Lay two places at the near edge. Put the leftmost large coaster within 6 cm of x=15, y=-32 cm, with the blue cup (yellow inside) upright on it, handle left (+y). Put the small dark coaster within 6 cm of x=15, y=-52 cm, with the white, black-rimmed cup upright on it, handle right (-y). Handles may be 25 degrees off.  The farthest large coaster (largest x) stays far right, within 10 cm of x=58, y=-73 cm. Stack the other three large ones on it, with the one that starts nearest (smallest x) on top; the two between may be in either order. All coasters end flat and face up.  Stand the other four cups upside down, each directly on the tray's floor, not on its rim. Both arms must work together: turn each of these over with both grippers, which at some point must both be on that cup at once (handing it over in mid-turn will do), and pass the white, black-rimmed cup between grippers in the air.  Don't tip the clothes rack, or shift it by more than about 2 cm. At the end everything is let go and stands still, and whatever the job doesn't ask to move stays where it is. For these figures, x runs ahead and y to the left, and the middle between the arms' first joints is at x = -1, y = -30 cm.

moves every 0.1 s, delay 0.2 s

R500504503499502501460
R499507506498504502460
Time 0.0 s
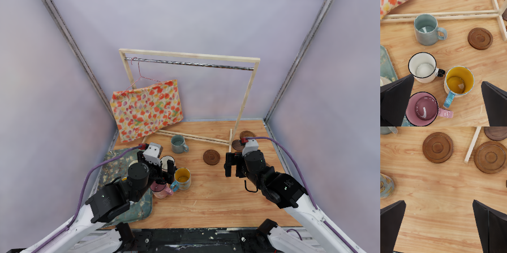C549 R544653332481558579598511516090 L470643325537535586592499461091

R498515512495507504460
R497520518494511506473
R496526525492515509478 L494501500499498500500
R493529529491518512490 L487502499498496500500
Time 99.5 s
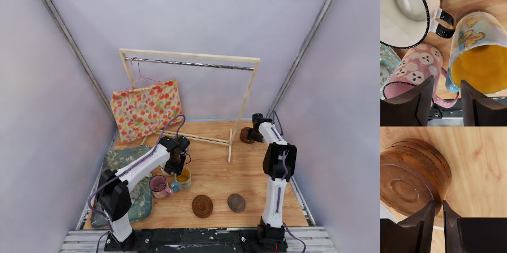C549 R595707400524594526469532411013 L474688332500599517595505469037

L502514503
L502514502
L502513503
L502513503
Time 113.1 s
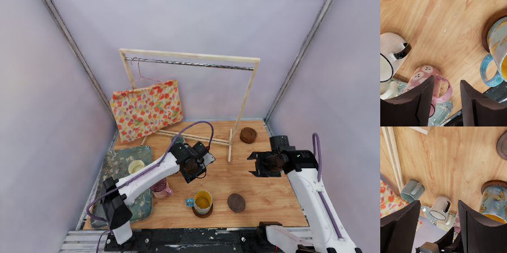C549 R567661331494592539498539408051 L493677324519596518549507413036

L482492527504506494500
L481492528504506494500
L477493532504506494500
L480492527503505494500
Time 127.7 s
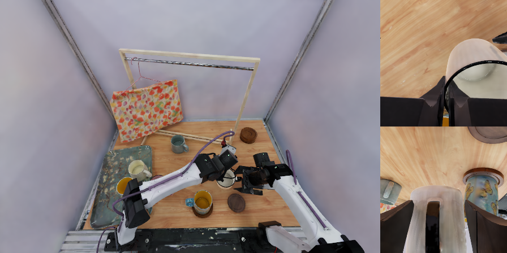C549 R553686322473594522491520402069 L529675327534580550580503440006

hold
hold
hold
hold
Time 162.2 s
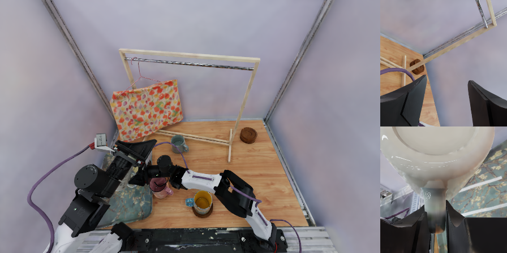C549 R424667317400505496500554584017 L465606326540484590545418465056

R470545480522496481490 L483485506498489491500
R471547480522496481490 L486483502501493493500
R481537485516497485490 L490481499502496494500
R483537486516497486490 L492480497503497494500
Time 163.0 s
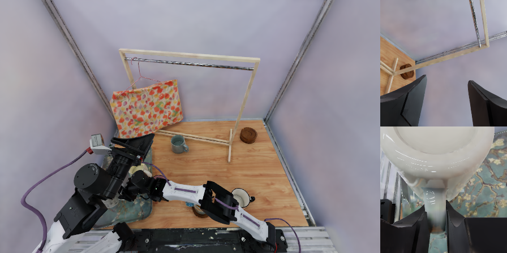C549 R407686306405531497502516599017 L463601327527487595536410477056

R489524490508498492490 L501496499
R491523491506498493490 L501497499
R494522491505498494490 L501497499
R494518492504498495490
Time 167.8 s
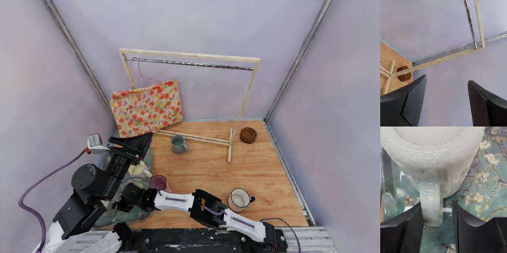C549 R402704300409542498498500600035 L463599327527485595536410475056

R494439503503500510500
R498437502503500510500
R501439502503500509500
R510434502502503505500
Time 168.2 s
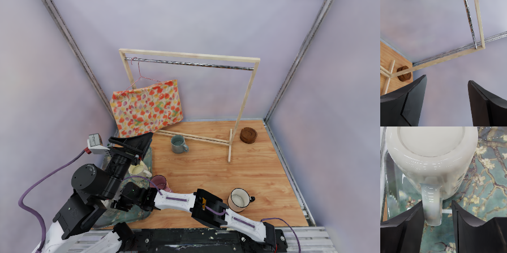C549 R402699300409540499499500600035 L463599327527485595536410475056

R518433501501505500500
R516445501500505499500
R523454506499508495500
R530464511497510491500
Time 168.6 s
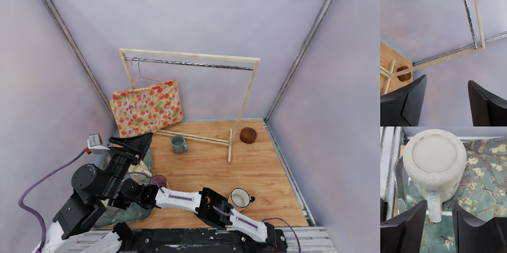C549 R404686300408539501500499600035 L463599327527485595536410475056

R526473510497509492500
R527471511498509493500 L500497500
R526468515499509494500 L500493500
R528468517499510494500 L500484500
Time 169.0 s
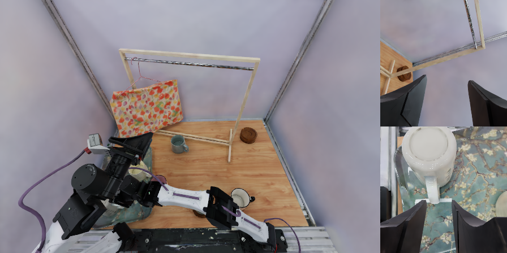C549 R410682302412547505506500600035 L463599327527485595536410475056

R530467518499511493500 L500475500
R531466520499511494500 L500465500
R531466521499511494500 L500462500
R533467522500511495500 L500473500
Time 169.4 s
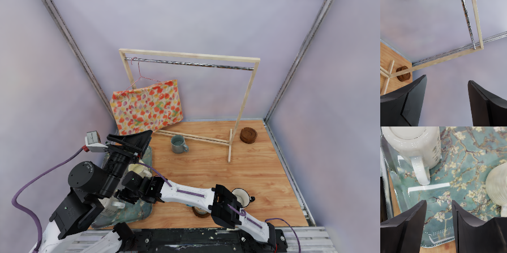C549 R419682307420559512516501599035 L463595327527485595536410476056

R533469523500511494500 L500487500
R534470522500510494500
R534472522500510494500 L501503501
R535473521500510493500
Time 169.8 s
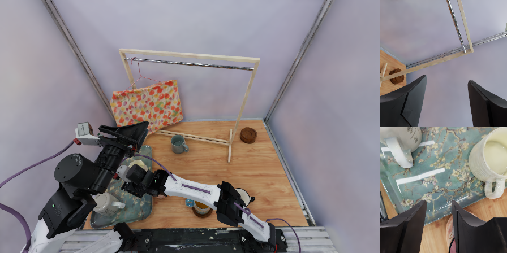C549 R428680313428567519526500597035 L463586327527484595535410475056

R535472521500510493500
R537473523500511493500 L500498500
R537477522500511493500 L500497500
R536481520499510492500 L500497500
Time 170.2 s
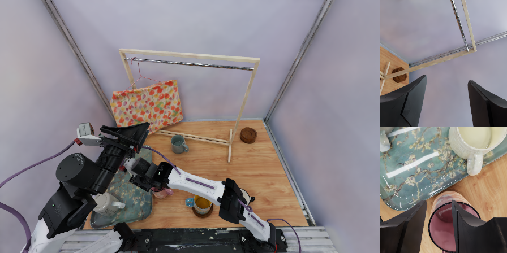C549 R438679320438575524534498594035 L463587327527485595536410476056

R530481516500509494500 L499496500
R522482513501507497500 L499498500
R517491509501505498500
R514493507501504498500
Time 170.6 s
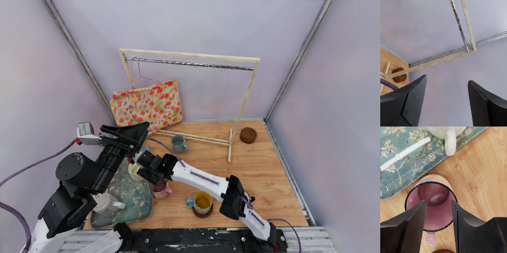C549 R447678327448581528543496590035 L463587327527485595536410476056

R512494505501503499500
R511492506501504499500
R511493506501504500500
R510491506501503500500
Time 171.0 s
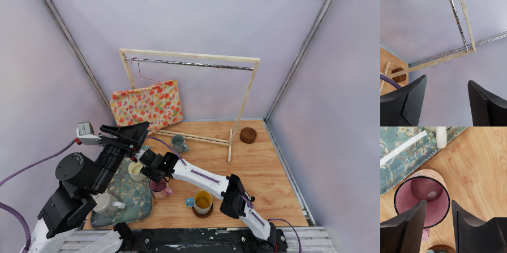C549 R451680329452583529545495589035 L463587327527485595536410476056

R510493506501503500500
R507489505502503501500
R505488503502502502500
R503486502502502502500
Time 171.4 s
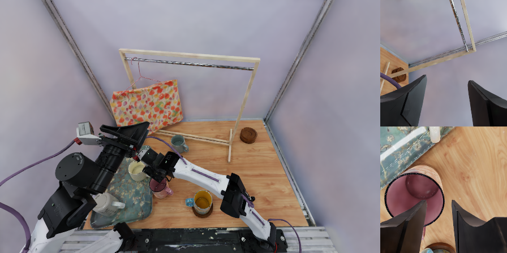C549 R453682330455584530547494588035 L463587327527485595536410476056

R501483502503501503500
R500482503503501504500
R500482503503501504500
R500483502502501503500
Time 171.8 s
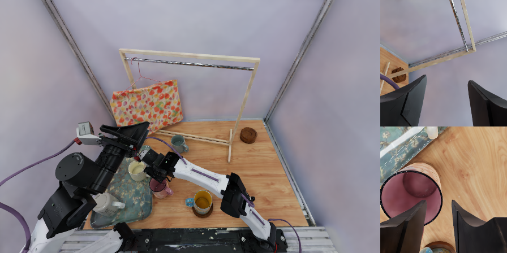C549 R454684331456585530547494588035 L463587327527485595536410476056

R499488502502501503500
R499496502
R498500502
hold
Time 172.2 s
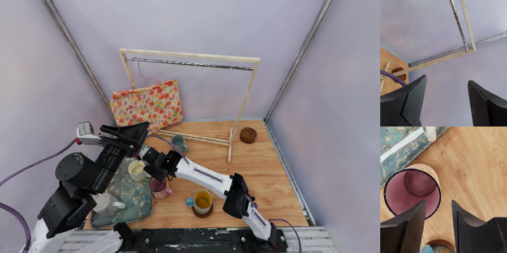C549 R454679331454583531548493587035 L463587327527485595536410476056

hold
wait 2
R500510501
R500518501
R501526501
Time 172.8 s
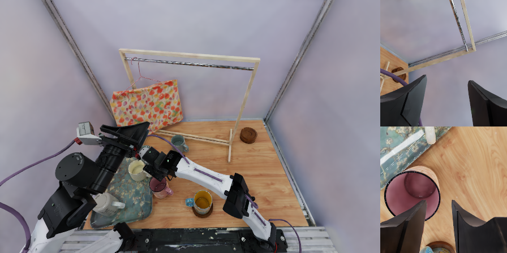C549 R454679331453582532549493587035 L463587327527485595536410476056

R500525501
R497518502
R496508502
R495504502502499503500
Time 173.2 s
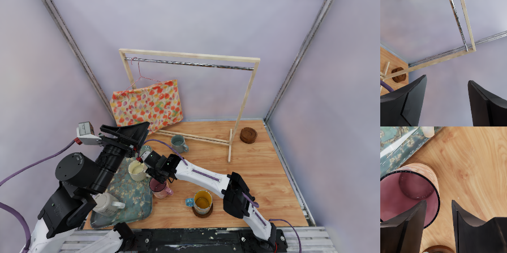C549 R455688331456584531549493587035 L463587327527485595536410476056

R496504501
R497505501
R499507500
R499508500
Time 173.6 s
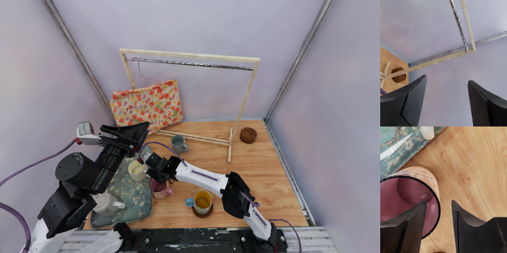C549 R454691332455583532549493587035 L463587327527485595536410476056

R500508500
R499506500
R499503500
hold
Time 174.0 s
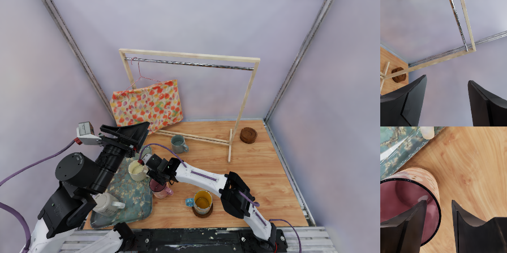C549 R454693332454583532549493587035 L463587327527485595536410476056

hold
hold
R501501499
hold
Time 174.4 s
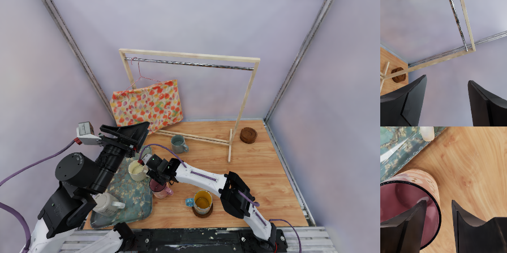C549 R454694332454582532549493587035 L463587327527485595536410475056

hold
hold
R500499499500500500465 L501501500500500500514
R500499499500500500465 L501500500500500500514
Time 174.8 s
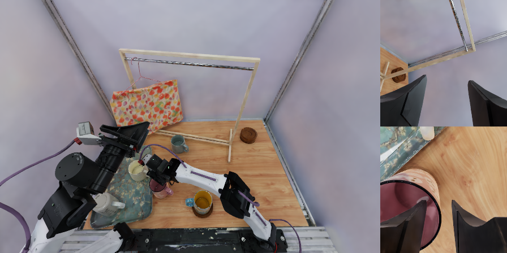C549 R454694332454583532549493587035 L463587327527485595536410475056

R500499499500500500478 L500501500500500500510
R501501499500500499494
R501501500500500499494
R501501500500500499494
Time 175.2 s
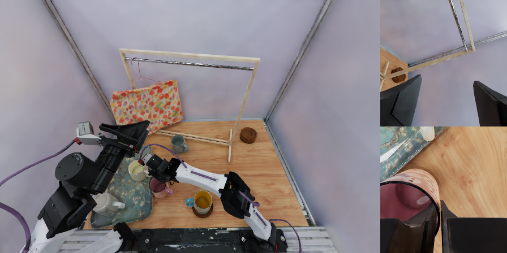C549 R454694332453582532549494587006 L463586327527485595536410475070

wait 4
R499486502501500502494
R496471503503500505494
R496469503503500505494
R496463503502500506494
R495457505502500507494
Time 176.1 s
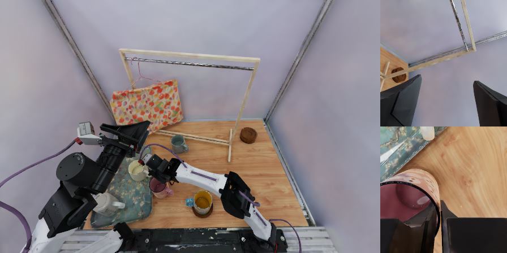C549 R454694332454583532549493587006 L463587327527485595536410476070

R496450508499501512494
R497446512496502517494
R500448515491503521494
R502449515487504524494
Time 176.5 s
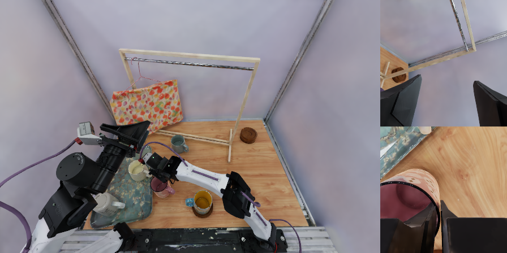C549 R456691332456584532549493587006 L463587327527485595536410476070

R501452513484504527494
R499456509482504528494
R499461505480503529494
R497464504479503529494
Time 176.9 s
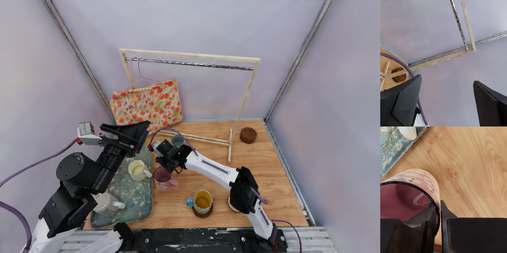C549 R463683340448581526555509583006 L463587327527485595536410476070

R495464504479503530494
R494462505479503531494
R494458505480503532494 L502506500499499499500
R494455505480502533494 L503512499498499498500
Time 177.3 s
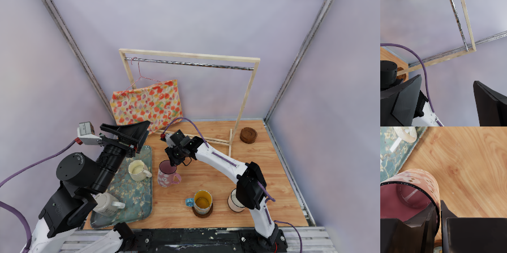C549 R469681346438577516560532573006 L463587327527485595536410476070

R494452505480502534494 L505526499497497495500
R495451505480501534494 L506535499496496493500
R494450503482500532494 L504538497496494490500
R493449501484499531494 L501534498497492488500
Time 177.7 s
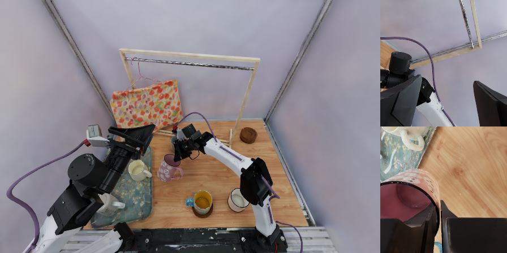C549 R473678351427567510559555559006 L467594327528489595536409479070

R493449499486498529494 L501532500497491487500
R494449498487498529494 L500532501497491487500
R496448497487497528494 L500533501497491486500
R497448497488497528494 L500533500497491486500
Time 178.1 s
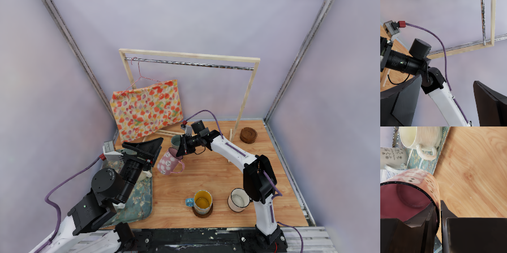C549 R476675356418557508554571545006 L470608326526492596531406483070

R499447499488497528494 L501533500497491486500
R501447500489497527494 L501533501497491486500
R502447500489496527494 L501532501497491486500
R503446499489496527494 L502532503497491487500
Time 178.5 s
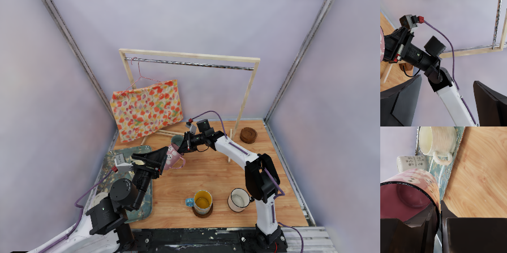C549 R478671360410544507544585530006 L473623325520494598522403490070

R503447498490496526494 L503529504497492487500
R504449496491495524494 L503525506497492488500
R502451494495494521494 L502518505498494491500
R502452492497493519494 L504512508498495493500
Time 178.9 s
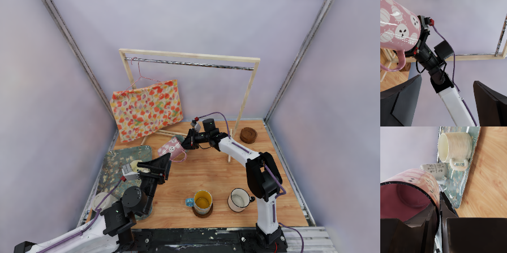C549 R480668364405531509532594515006 L475634326514495599512401493070

R502456491498493517494 L504507510499496494500
R503459491498493516494 L504506511499497496500
R504462491498493515494 L504506510499497497500
R504464492499494513494 L502506509499497498500
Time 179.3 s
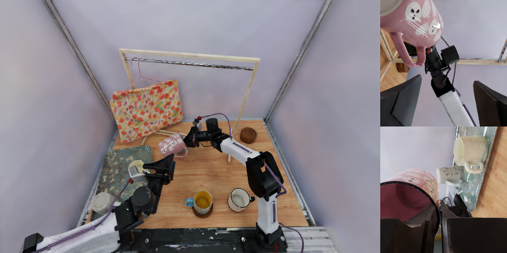C549 R481664366403522510523597509006 L477639328511497599507400496070

R504467492500494512494 L502507508
R503469491500494511494 L502507508
R503470491500494511494 L502508509
R503472491501494510494 L503508507499499500500
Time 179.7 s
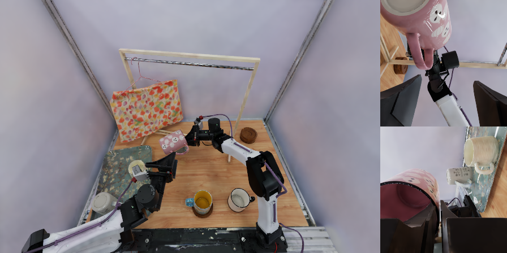C549 R482660367402515511515599503006 L479640330509497600504400496070

R503473491502494509494 L502507505
R502476491503494507494 L501505502
R502478490503494506494 L501504501
R501479490503494506494 L501504501
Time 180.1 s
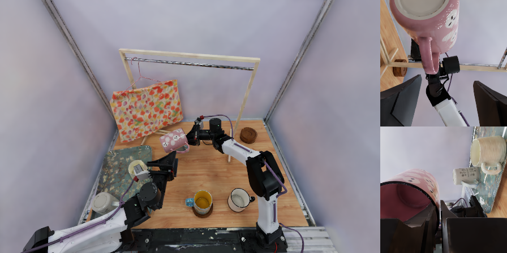C549 R482658367401511511511599501006 L479642332507496600503400496070

R501479490503494505494 L501505501
R501481491503494505494 L501505501
R501484493504496504494 L501505501
R501486496504497503494 L500504501
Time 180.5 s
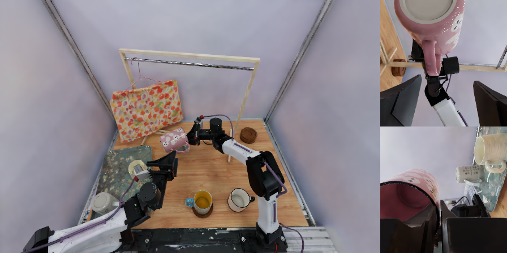C549 R482657366401509508509600500006 L479641332507496600502400496070

R501490499503499502494 L500503500
R501495501 L500503500
R500499503 L500503500
R499502504
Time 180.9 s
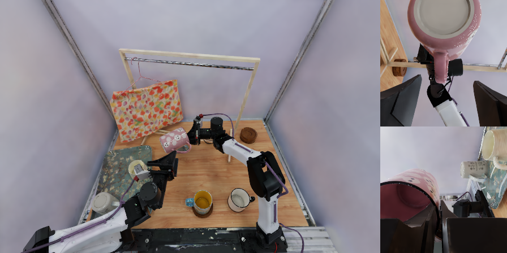C549 R483653364400505504505600503006 L480642333508497600503400496070

R499502503
R499502503
R499502503
R499502503
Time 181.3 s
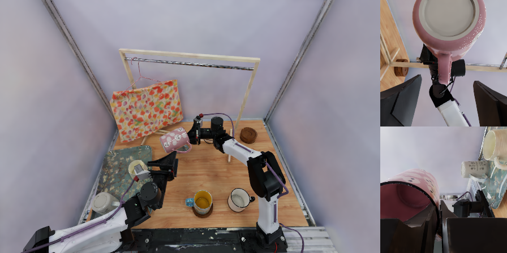C549 R483652364400505504505600504006 L480643333508497600504400497070

R499502503
R499502503
R499502502
R499501502
R499501501
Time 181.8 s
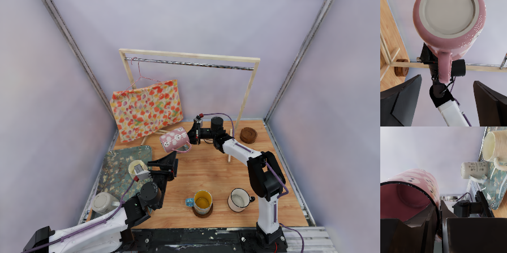C549 R483652365400505505505600504006 L480643333508497600504400497070

hold
hold
hold
L504501508502500500500
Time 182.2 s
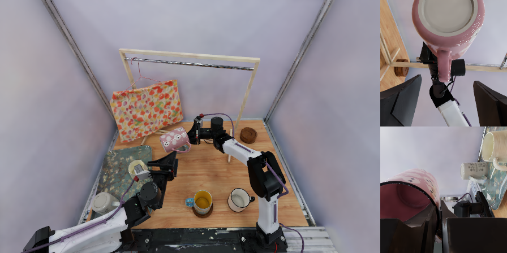C549 R483653365400505505506600503006 L480643333508497600504400497070

L508502516505501500500
L512501523507501500500
L514495522508502499500
L513486517509503497500
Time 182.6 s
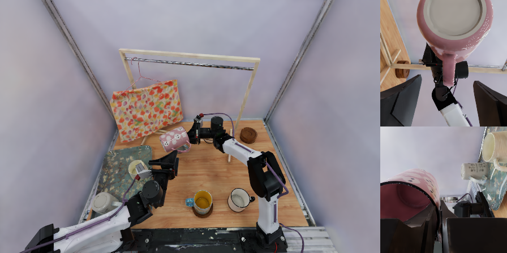C549 R483652365400505506505600503006 L480646336507498600506400497070

L510480511508503496500
L508477510507502496500
L508477509506501496500
L508476510506501496500
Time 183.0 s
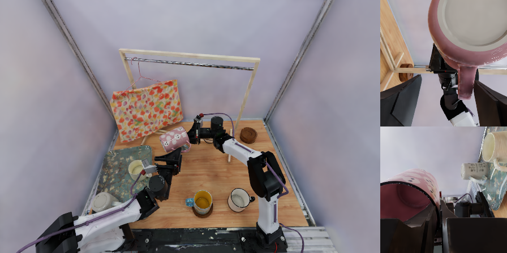C549 R483652365400505506505600503006 L483649342508496600508400495070

L508475510506501496500
L507473510506500496500
L507473510506500496500
L507474509506500496500
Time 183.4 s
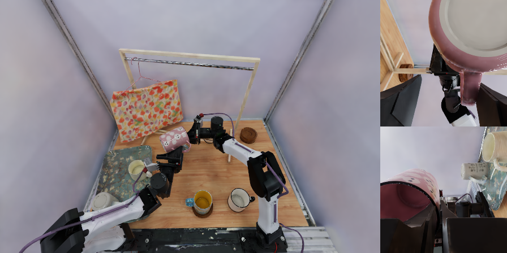C549 R483652365400505506505600503006 L485650344509496599508400495070

L505475506505500496500
L503476504505500496500
L502475503505500496500
L502476502505500496500
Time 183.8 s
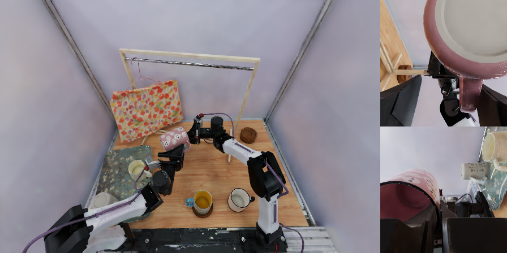C549 R483652365400505506505600503006 L486649346509495599508400494070

L502476502505500496500
L502477502505500496500
L502479502505500497500
L501487501503500498500
